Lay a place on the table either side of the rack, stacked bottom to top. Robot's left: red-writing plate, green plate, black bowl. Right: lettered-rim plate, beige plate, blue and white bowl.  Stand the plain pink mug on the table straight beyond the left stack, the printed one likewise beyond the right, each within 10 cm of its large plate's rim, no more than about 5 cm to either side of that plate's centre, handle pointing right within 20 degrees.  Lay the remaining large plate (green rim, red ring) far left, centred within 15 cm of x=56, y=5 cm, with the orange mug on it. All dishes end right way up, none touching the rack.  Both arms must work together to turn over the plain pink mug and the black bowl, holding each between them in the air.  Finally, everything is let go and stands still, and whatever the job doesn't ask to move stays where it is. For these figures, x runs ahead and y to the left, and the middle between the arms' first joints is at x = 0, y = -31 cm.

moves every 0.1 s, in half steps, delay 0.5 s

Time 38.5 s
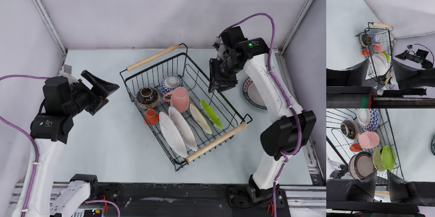C559 R539684372466591523593529521031 L454666363539543581558420516075

R484484448495480510500
R496486460495486508500
R499488461496488505500
R500488462496488505500
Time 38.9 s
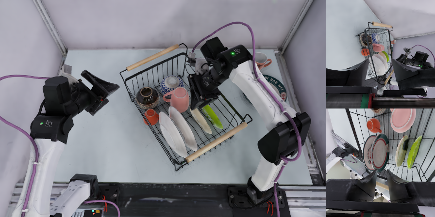C559 R523683356452588503580542542031 L454666363539543581558420516075

R500488462496488505500
R499488468498490504500
R499490475498492504500
R499496487
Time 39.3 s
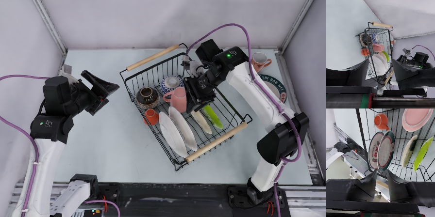C559 R521683355450587501578544544031 L454666363539543581558420516075

R500502496
R499504503
R500504504
R499504506
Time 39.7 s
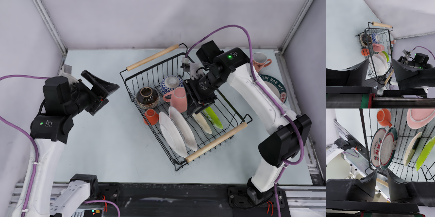C559 R521681351449586497575546547031 L454666363539543581558420516075

R499504506
R499504506
R499502506
R499502506
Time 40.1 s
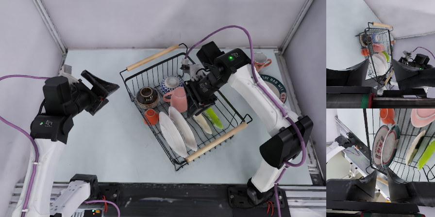C559 R521681350448585496574547548031 L454666363539543581558420516075

R499502506
R499502506
R480520510506502501500 L495506503479506497492
R461536517509504504500 L490510506459510495492
R451554512507502503500 L503506505436516495480
R448560507507504503500 L523516495418524497485
R459552506508504502500 L548520475412532498476
R470546505507506500500 L557518460415534499486
R482532504506506499500 L561516462434532501484
R488520503504506500500 L555518475451526500493
R493510504504504500500 L534520472467518499494
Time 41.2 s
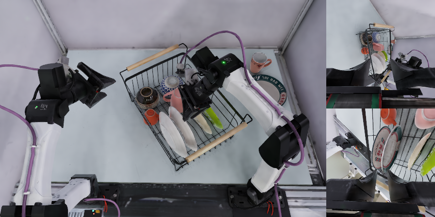C559 R515689348448585494573548549031 L453664371543561566556424533053

R496504505504504500500 L517512471478512499500
R498500504506504499500 L508504467487508501500
R498500504506504499500 L505498471491506501500
R499502503504504500500 L506498475493506500500
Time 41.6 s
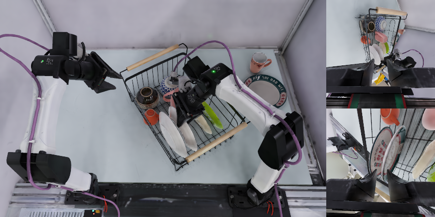C559 R512695348448585494574548548031 L461664373550575543561434544035

R500500504504504500500 L507502477493506500500
R500500504504504500470 L506502480494506499500
R499494503504502500470 L505500485
R501494502504502500481 L502498492
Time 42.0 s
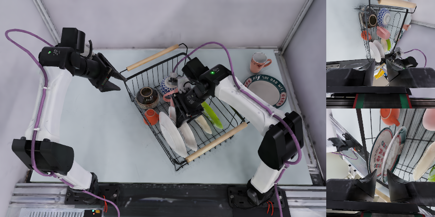C559 R512695348448585494574548548031 L462666372551578537562437547034

R498494497501500502495 L501498494
R498494497
R496494498
R499474491498500501496
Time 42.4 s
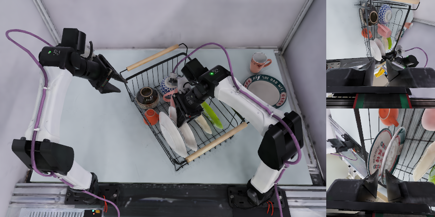C559 R512696349450586497575546547006 L463666370551579534563439548034

R505454485494500499496
R502422487502498503496
R499392491509498506496
R497378495517498513496
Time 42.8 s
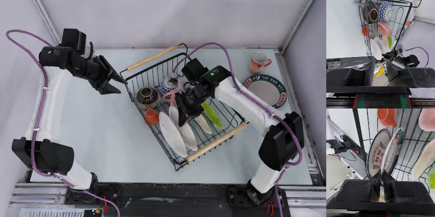C559 R512696348450587497576545547005 L463666369552579533563439548034

R499374494523498514496
R505370497531496512496
R509366504540496511496
R510376520559488501496
R510390531575482491496
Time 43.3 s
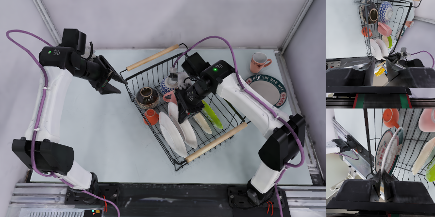C559 R511682348446584501573546550005 L463666369552579533563439547034

R498420539586472479496 L499502503
R485444544589468473496 L499502503
R475478555588468464496 L499502503
R469494568590468458496 L499502503
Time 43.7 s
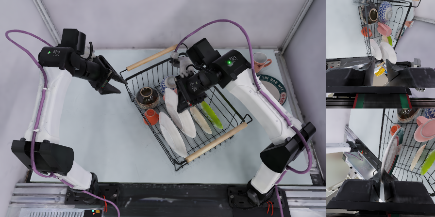C559 R510665349441580514570542558005 L463666369552579533563438547034

R471512586589472454496 L499502503
R477528596588476448496
R481538601585478447496
R481536601585480447496
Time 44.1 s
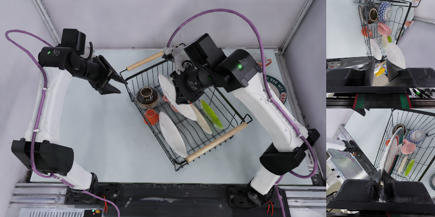C559 R507658349446577533558506581005 L463666369552579533563438547034

R454534581578476459496
R430530558569474471496
R426516536552476482496
R435512524538482488496
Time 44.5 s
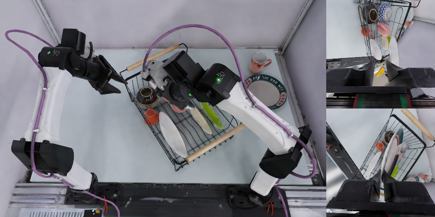C559 R503668354458578546542472586005 L463666369552579534563438547034

R460498530527494495496
R480494536521502496496
R492492536518506496496
R494490536517506497496
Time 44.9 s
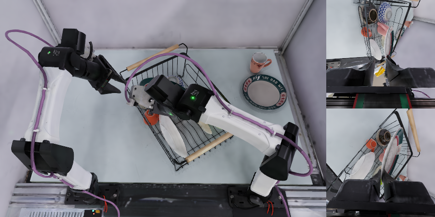C559 R497680357464574557519445582005 L463666369552578534563438547034

R493490535517506497496
R492490533515504498496
R495490529513504499496
R498488523510504501496
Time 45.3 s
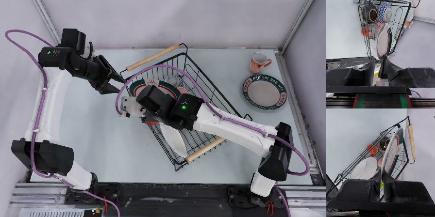C559 R492681357462571559514441580005 L463666369552578534563438547034

R500484514508504502496
R500486507
R499490503
R500494500
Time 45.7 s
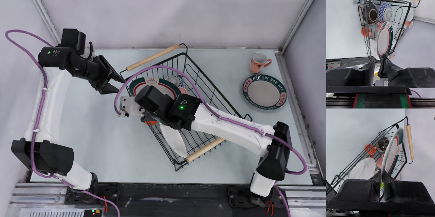C559 R491682359464569562513438577005 L463666369552579534563438547034

R500494500
hold
hold
hold
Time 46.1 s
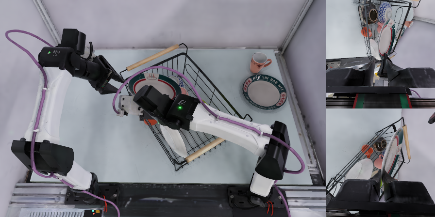C559 R491680361464567565514435575005 L463666369552579534563438547034

hold
R501504497
R501504497 L512518511498496501500
R501504497 L525534522498494501500
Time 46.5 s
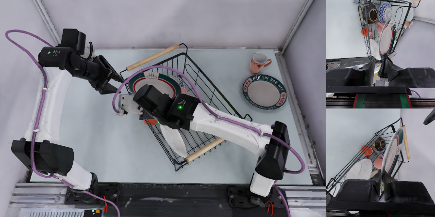C559 R491679361464567565515435574005 L463666369552579534563438547034

L535548523497494502500
L539550525497492502500
R501504497 L531544523499492503500
L524538520502492503500
L517528516502494503500
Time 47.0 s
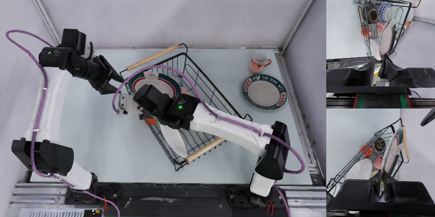C559 R491679361464566565515435574005 L465668370552579532563439548034

L511520510500494504500
L504508510502494503500
L500504507502494503500
L497502507502496503500
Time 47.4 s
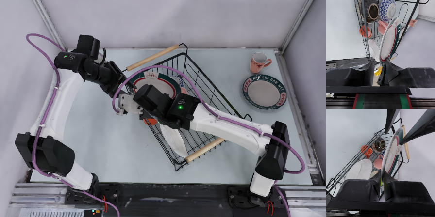C559 R491679361464566565515435574005 L471676370553580529563440550034

L496500505502496503500
L496500505503496505500
L496500505503496505500
L498500504502496503466
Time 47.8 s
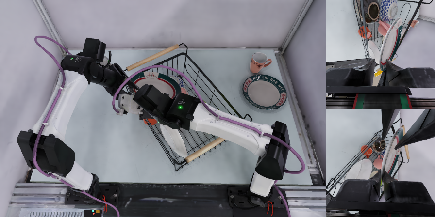C559 R491679361464567565515435574005 L473679371553580529562441551034

L498498501501498502466
L498498501501498502478
L500496500500500500495
L500496500502500499495
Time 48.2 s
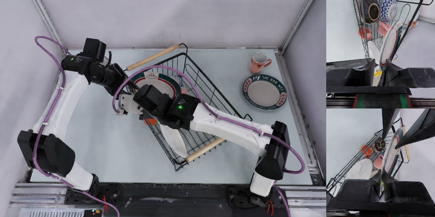C559 R491680361464567565515435575005 L473679372552580530562441551034

L500496500502500499495
L500496500
L500496500
L500496500
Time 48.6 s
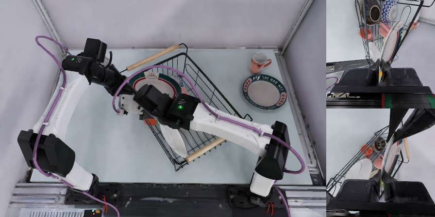C559 R491680361464567565514435575005 L472679372550581530563442551005

L500496500
L500496500
L500496500
L500496500
hold
L500496500
L500496500
L500496500
hold
L502496499
R500500500498500501530
R500500500498500501530 L503496501
R500500500500500500526
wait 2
R506500501
R504500500
R517490482497500492500
R531478462497502488500
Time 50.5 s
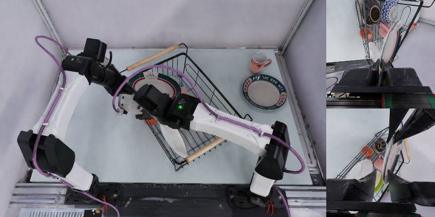C559 R491680361463567565516436575034 L472679372550581530563442551005

R547456435491504489500 L501496506502500499495
R557432413488504496500 L502494511506500499495
R571428409468516513500 L496474535524494497495
R588438415449530524500 L489452558545488496495
R580472436432540531500 L465426588559472489495
R566504452420544531500 L439410606565458483495
R550532467414544528500 L408424628553444479495
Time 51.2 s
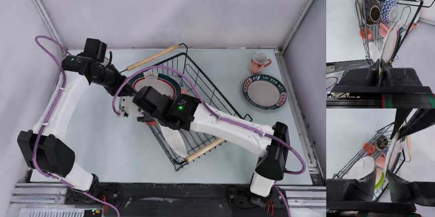C559 R494675353465571562514439578034 L472679372550581531563441551005

R535544469411542527500 L389444644539438476495
R520546468410540525500 L381480654526438477495
R513546471409538524500 L376506657518440479495
R509540473409538524500 L376540657514442484495
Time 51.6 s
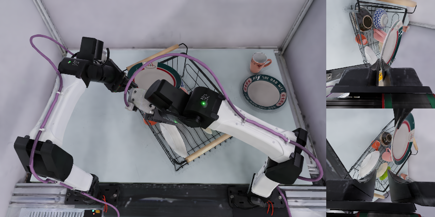C559 R502667347461577551533460585034 L470671379551570550557429542005

R509530473408540526500 L373562652511444488495
R506528475410540525500 L376582638515446493495
R501528478413538523500 L380590629517446497495
R497536480425530516500 L394610610515450502495
